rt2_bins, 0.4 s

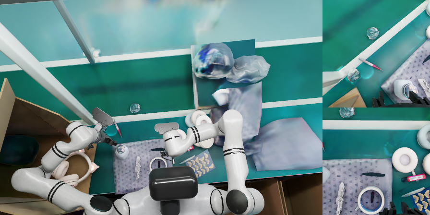R 211 -30 162, 0 0 -100, 1 -100 0, 19. L 305 251 202, 13 -11 -98, -64 -77 0, 60. Camera 59 18 1272, 33 -2 -94, -9 -100 -1

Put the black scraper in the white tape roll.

1 128 128 128 128 128 128 178 128 128 128 128 128 128 16
